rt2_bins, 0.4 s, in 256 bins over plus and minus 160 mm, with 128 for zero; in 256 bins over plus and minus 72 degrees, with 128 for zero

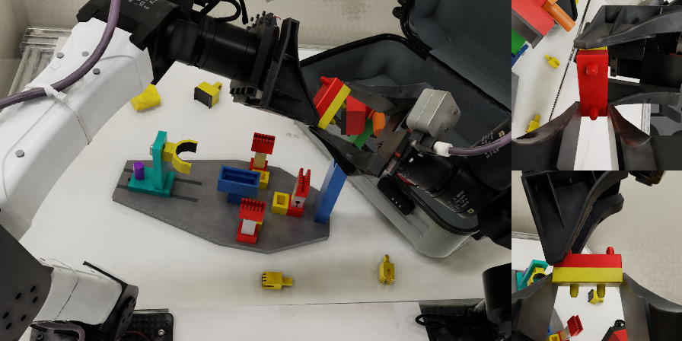R 151 16 346, 48 84 26, 63 -54 56, 60. L 145 51 346, -3 -95 -31, -73 -19 65, 24. Camera -252 190 710, 63 -15 -76, -8 -99 13

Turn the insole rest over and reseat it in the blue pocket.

0 127 129 127 128 128 128 200 122 150 134 129 128 124 136
